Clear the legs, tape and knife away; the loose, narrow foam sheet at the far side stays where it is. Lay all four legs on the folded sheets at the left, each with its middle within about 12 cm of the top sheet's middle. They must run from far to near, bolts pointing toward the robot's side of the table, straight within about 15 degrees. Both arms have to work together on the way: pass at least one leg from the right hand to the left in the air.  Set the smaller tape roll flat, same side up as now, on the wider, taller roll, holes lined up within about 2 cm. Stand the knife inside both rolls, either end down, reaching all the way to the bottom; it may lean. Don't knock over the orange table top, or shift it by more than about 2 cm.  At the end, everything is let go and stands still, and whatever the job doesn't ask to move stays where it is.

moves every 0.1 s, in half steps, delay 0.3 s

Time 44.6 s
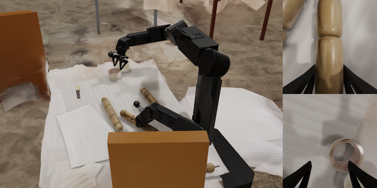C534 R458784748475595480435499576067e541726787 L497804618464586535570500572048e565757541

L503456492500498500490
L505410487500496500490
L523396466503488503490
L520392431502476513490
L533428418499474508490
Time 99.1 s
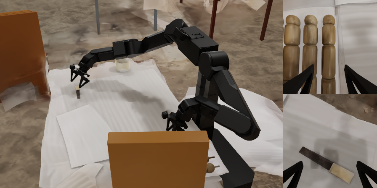C534 R390794709452577459434499575098e485736745 L534777566452587488475499597057e608727522

R505520498
R508536494500502500500
R512544491
R514538497
R513540505
R507534509
R508532507
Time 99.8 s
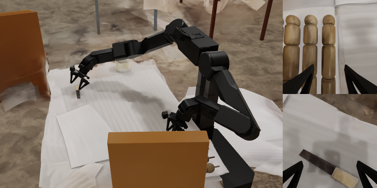C534 R390797707451576458433498575098e484737743 L534777566452587488475499597057e608727522

R503522503
R504518501
R503520503
R500518500
R499510502
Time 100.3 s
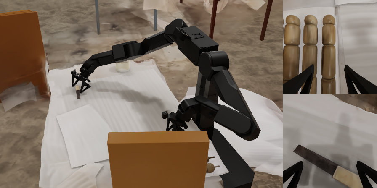C534 R391803708451577459434498575098e484738741 L534777566452587488475499597057e608727522

hold
hold
hold
hold
R499500502500506500500
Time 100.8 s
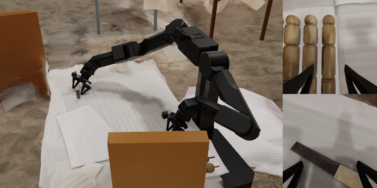C534 R392807708452577459434499575098e484739740 L534777566452587488475499597057e608727522

R501502503500510500500
R508502503497516501500
R516506503497520501500
R520504505497522501500
R521502507499524502500
R524502511499526502500
R526502509497528501500
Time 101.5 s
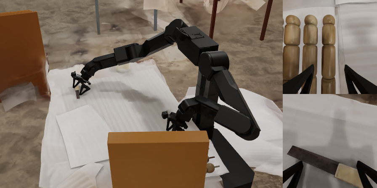C534 R391807708446578467446498584099e487743742 L534777566452587488475499597057e608727522

R525504507498530499500
R525502501497530501500
R526502488496528501500
R526504486496528501500
R525506490497530501500
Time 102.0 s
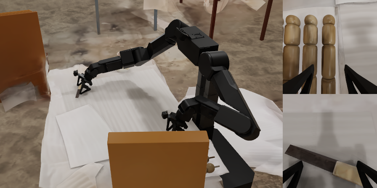C534 R394806713439577485472497596099e495752744 L534777566452587488475499597057e608727522

R527506490498530499500
R527506490498528499500
R525506490497528501500
R524506492497528501500
R522506491498526499500
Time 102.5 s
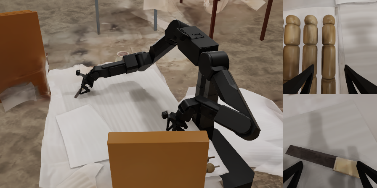C534 R398806712436577503502498600099e499759739 L534777566452587488475499597057e608727522

R517506493498518499500
R513506494496512499500
R508486496496502499500
R503464497498494499500
R497464503499494504500
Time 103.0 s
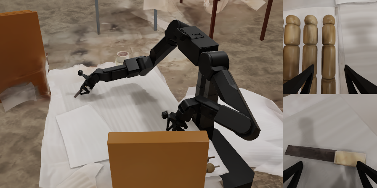C534 R401806712438576517524498597099e500763733 L534777566452587488475499597057e608727522

R495474515502498505500e507500511
R499488521e508502507
R501492515
R502496511
R502498511
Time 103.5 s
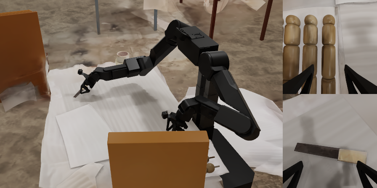C534 R402802710438577515522498598099e500763733 L534777566452587488475499597057e608727522

R503498510
R504500508
R502500507
R499498508
R500498506
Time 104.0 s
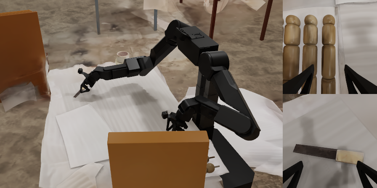C534 R402802710438577515522499597099e501764734 L534777566452587488475499597057e608727522

R500500506
hold
hold
hold
hold
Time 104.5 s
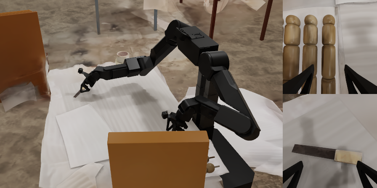C534 R402802711438577515523499597099e501763735 L534777566452587488475499597057e608727522

R501500504500484500485
R503500510501468498485
R506498524501466498491
R505496523503466499500
R503494514501466498500
R504498512501466498500
R505502517503466499500
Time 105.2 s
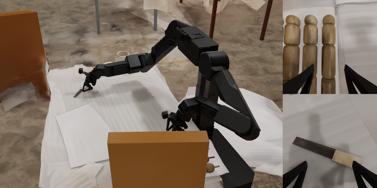C534 R403802713437578502500498600083e503760742 L534777566452587488475499597057e608727522

R507508522503466497500
R508514526504468495500
R506514525505468493500
R503510522502468494500
R494500521501468496500
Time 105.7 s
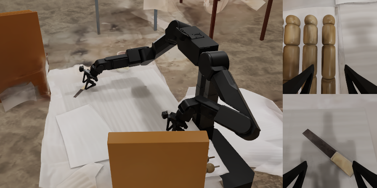C534 R403799714439577482470498595083e505754752 L534777566452587488475499597057e608727522

R489492524503470499500
R489492526503470499500
R493500525501470496500
R492500527503470497500
R492500529503470497500
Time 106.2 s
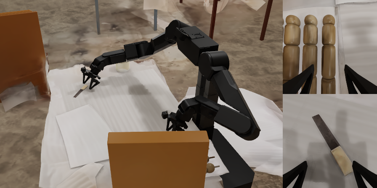C534 R407802717451580465440498580083e502746757 L534777566452587488475499597057e608727522

R492498529503470497500
R489506526503482497500
R490512517501492496500
R498520506501492496500
R495520490
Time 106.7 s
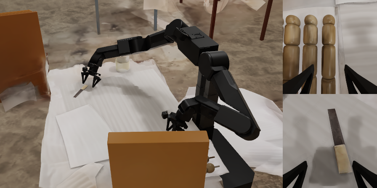C534 R408802720467581451415499553083e491735755 L534777566452587488475499597057e608727522

R490514480
R493514478
R494512481
R494506481
R492502480
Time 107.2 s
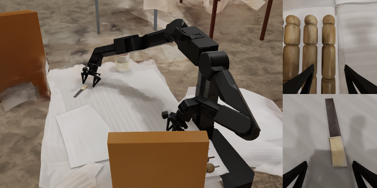C534 R408806724470581450413499550083e486731751 L534777566452587488475499597057e608727522

R493500478
R493502478
R493500478
R493500478
R496502482
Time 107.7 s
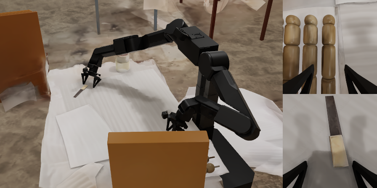C534 R408807725471581450413500550083e485730750 L534777566452587488475499597057e608727522

R499502491
hold
hold
R498502493
R496502488
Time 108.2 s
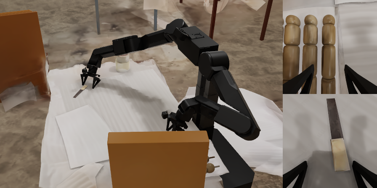C534 R408807722471581449413500549083e484731748 L534777566452587488475499597057e608727522

R495502485
R498504489
R500506494
R503506499
R503506499
R503504499
R503504499
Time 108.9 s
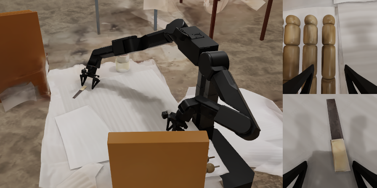C534 R407807720471581449413500549083e483731747 L534777566452587488475499597057e608727522

R503504499
R503504499
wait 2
R505500504
R510500512
R515500518
R521506524
R518504532
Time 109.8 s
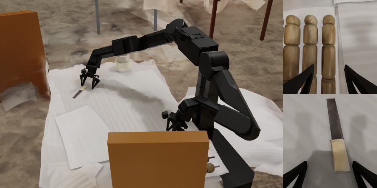C534 R407807720471581450413499549083e484731747 L534777566452587488475499597057e608727522

R515500531
R509494529
R508492526
R505492521
R503492516
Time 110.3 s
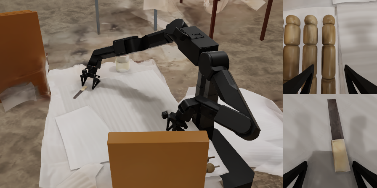C534 R408807719471581449412499548083e485732749 L534777566452587488475499597057e608727522

R500494517
R500496517
R501496520
R500494519
R500496519
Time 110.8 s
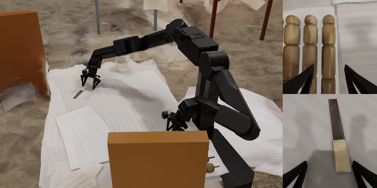C534 R408807719472582450412500548083e486732749 L534777566452587488475499597057e608727522

R500496519
R500496519
R500494517
R501494515
R500496511
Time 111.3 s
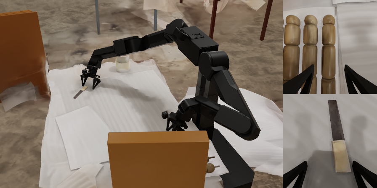C534 R408807719472581449412500548083e486732749 L534777566452587488475499597057e608727522

R502500501
R501500496
hold
hold
hold
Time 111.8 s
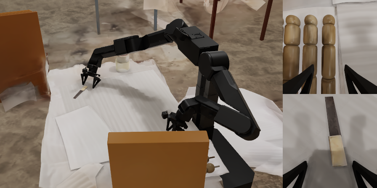C534 R408806722471582450413499549083e486732750 L534777566452587488475499597057e608727522

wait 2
R498500493
R496498488
R497498486
R494498481
R493498478
R492498476
R492500474
R494502476
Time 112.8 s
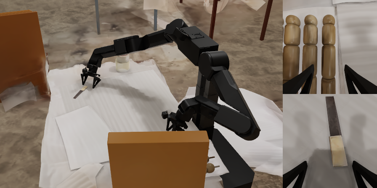C534 R408806722472582451413499549083e486732750 L534777566452587488475499597057e608727522

R496504482
R497506486
R497504486
R497504486
R497502486
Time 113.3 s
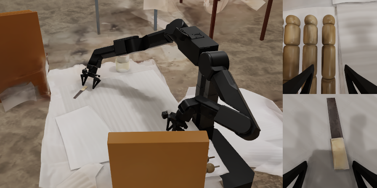C534 R408806720472582450413499549083e486732750 L534777566452587488475499597057e608727522

R497502486
R496498488
R496498492
R496498494
R498498495
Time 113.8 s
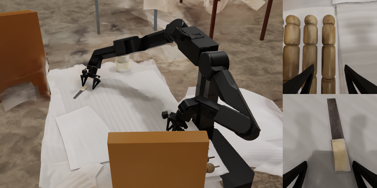C534 R408807719472582450413500549083e486732749 L534777566452587488475499597057e608727522

hold
hold
hold
hold
hold
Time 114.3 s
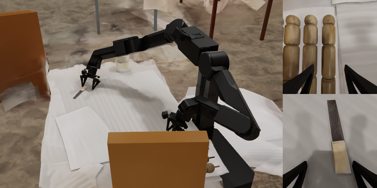C534 R408807718472581449413500549083e485733748 L534777566452587488475499597057e608727522

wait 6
R502502501500500500486
R500500500500500500486
R499500502500500500493
hold
R501502504
R501502503
R501502504
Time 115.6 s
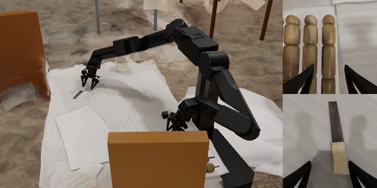C534 R407806717472581449413500549068e485733748 L534777566452587488475499597057e608727522

hold
hold
R501502503
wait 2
R500500500500500500460
R500500500500500500460
R500500500500500500460
R500500500500500500465
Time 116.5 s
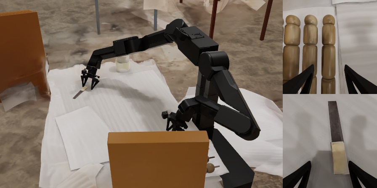C534 R407807718471581449413500549062e485733748 L534777566452587488475499597057e608727522

R500500500500500500473
R500500500500500500473
R500500500500500500473
hold
hold
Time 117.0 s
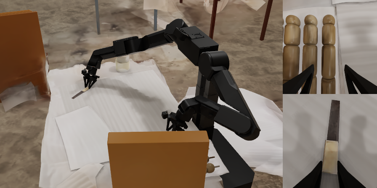C534 R407807718471581449413500549027e486732749 L534777566452587488475499597057e608727522

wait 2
R500486500
R500472500
R500444506
R506430513
R506452513
R501480503
R503498492
R503500492
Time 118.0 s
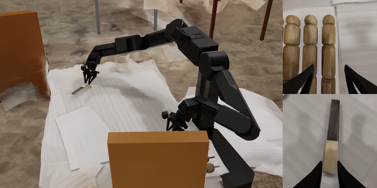C534 R408799719472583451413500550027e488732753 L534777566452587488475499597057e608727522

R502500494
R502500494
R501500496
R501500496
hold
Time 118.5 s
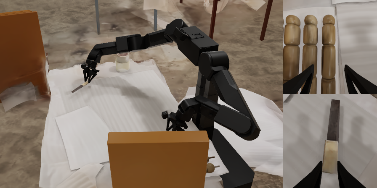C534 R408796719471582450413499549027e490731755 L534777566452587488475499597057e608727522

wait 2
R518470521512488502490
R536442543523478506490
R537416562528474512490
R536414566528474512490
R537420551526474511490
R540426548526472509490
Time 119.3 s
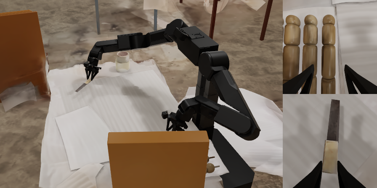C534 R412793722475585454409496542027e492730759 L534777566452587488475499597057e608727522

R541430553527472508490
R536432555528474510490
R533436556530474511490
R532430552528474510490
R529428551528474512490e532438530
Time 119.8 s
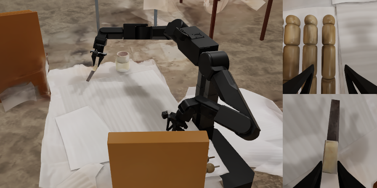C534 R424774737478593471403481514027e501717772 L534777566452587488475499597057e608727522

R527428550527474514490e534436529
R532432554528474510490
R532442547528472510490
R528442542526472511490
R531442543526472511490e546436525
